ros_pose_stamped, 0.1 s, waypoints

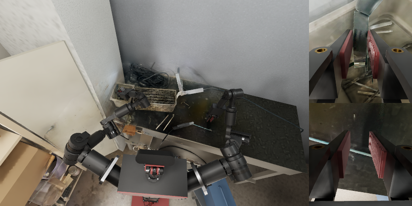R 438 -429 92, -2 3 -100, -2 -100 -2, 25. L 613 350 141, 47 62 -63, 76 -65 -7, 19. Camera -187 6 1314, 52 2 -85, 7 -100 2
right_pose: {position: {x: 0.4383, y: -0.4293, z: 0.0921}, orientation: {x: -1.000, y: 0.009, z: 0.012, w: 0.013}}
right_gripper: {position: 0.0248}
left_pose: {position: {x: 0.6130, y: 0.3504, z: 0.1409}, orientation: {x: -0.825, y: -0.364, z: -0.377, w: 0.211}}
left_gripper: {position: 0.0189}

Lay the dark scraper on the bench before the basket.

right_pose: {position: {x: 0.4388, y: -0.4291, z: 0.0919}, orientation: {x: -1.000, y: 0.007, z: 0.011, w: 0.013}}
right_gripper: {position: 0.0243}
left_pose: {position: {x: 0.5960, y: 0.2905, z: 0.2666}, orientation: {x: -0.835, y: -0.373, z: -0.376, w: 0.146}}
left_gripper: {position: 0.0017}
